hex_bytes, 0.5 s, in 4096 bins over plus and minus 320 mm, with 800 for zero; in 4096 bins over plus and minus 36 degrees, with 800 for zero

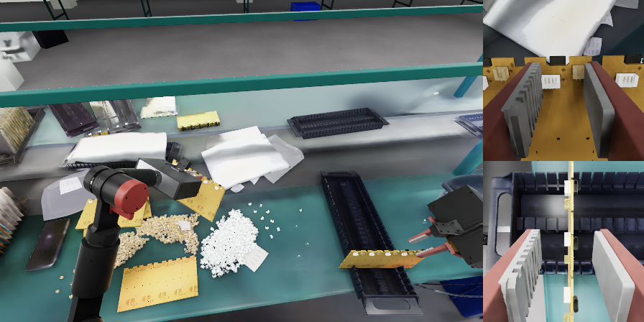R 420 531 244, -50 87 0, 0 0 100, 28. L -141 509 449, 37 68 63, 84 4 -54, 22. Base. Head 0 45. Camera 685, 0 70 71, 100 0 0

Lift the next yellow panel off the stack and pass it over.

8008008008008008009AE8B1AC97E15B994D95BFFF800800800800800
